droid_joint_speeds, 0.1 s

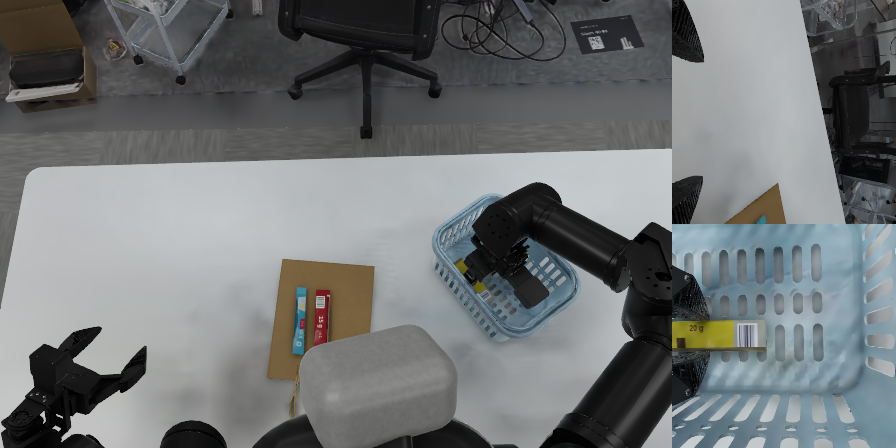R joints 95 -135 -75 -86 74 -67 21, 413 -264 18, 0 0 -100, -56 83 0, 27. L joints 33 7 60 -141 2 46 -77, 265 435 189, 75 -33 -57, -39 -92 3, 92. Camera 23 32 1295, 38 1 -92, -2 -100 -1

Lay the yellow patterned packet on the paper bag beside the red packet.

[-0.33, 0.18, -0.09, -0.16, -0.27, -0.33, 0.12, 0.78, 0.00, 0.00, 0.00, 0.00, 0.00, 0.00, 0.00, 0.00]
